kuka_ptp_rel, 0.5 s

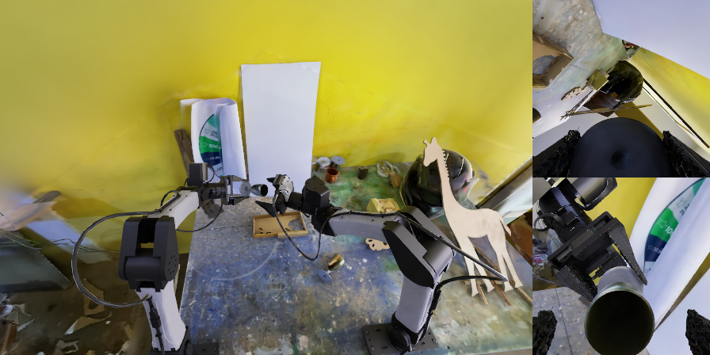R joints 32 109 63 41 -27 -15, 421 44 226, 51 85 -9, 85 -49 22, 93. L joints -6 116 84 -10 60 -94, 471 111 188, 26 -91 -33, 71 -5 70, 60. Camera -59 71 810, 68 -5 -73, -9 -100 -2

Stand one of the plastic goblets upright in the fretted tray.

R: PTP_REL {A1 0.61, A2 1.75, A3 2.07, A4 -0.31, A5 0.61, A6 0.06}
R: GRIP(94.0)
L: PTP_REL {A1 -0.01, A2 0.01, A3 0.36, A4 -0.09, A5 -0.12, A6 0.49}
L: GRIP(53.6)
